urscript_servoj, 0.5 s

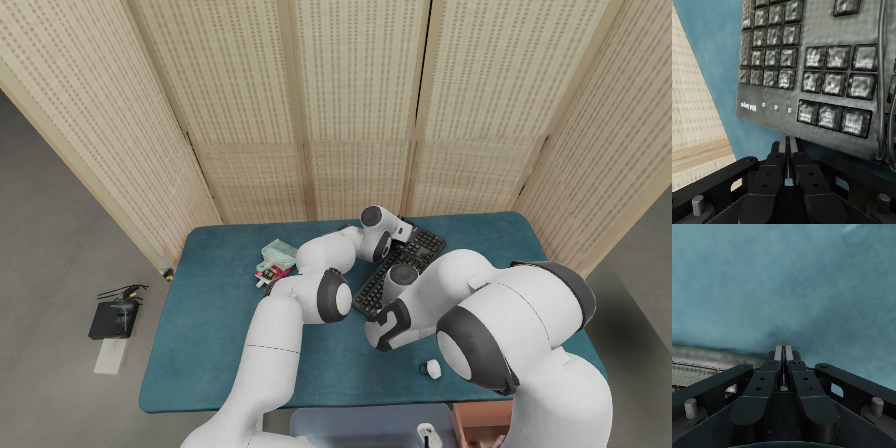R joints 41 18 -13 -147 8 168 96, 420 -58 31, 8 -1 -100, -86 51 -7, 1. L joints -7 73 -26 -63 20 166 50, 797 -120 28, 45 -40 -80, -71 39 -59, 1. Camera -76 73 1077, 66 4 -75, 3 -100 -3
servoj([0.7117, 0.3192, -0.2300, -2.5572, 0.1342, 2.9324, 1.6840]) # right
rq_move(251) # right
servoj([-0.1143, 1.2822, -0.4542, -1.0941, 0.3573, 2.8934, 0.8790]) # left
rq_move(251) # left

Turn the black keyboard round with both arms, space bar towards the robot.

servoj([0.7130, 0.3542, -0.2534, -2.5548, 0.1063, 2.9877, 1.6948]) # right
rq_move(254) # right
servoj([-0.1460, 1.3075, -0.4310, -1.0100, 0.3514, 2.8009, 0.8398]) # left
rq_move(255) # left
